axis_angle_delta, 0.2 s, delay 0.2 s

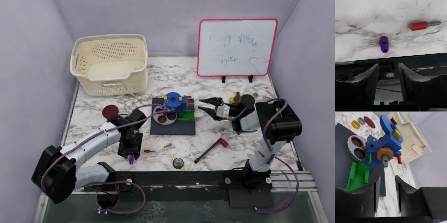R 323 -114 134, 16 99 0, 67 -11 73, 30. L 103 203 66, 2 -3 -100, -8 -100 3, 40. Camera -168 55 940, 49 -1 -87, -1 -100 1

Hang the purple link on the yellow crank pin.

right position: 0.0 0.0 0.0; rotation: -0.75 -0.54 0.38 0.1; gripper: 3.0
left position: -0.5 0.8 -1.2; rotation: 0.86 0.47 0.20 2.5; gripper: 4.0
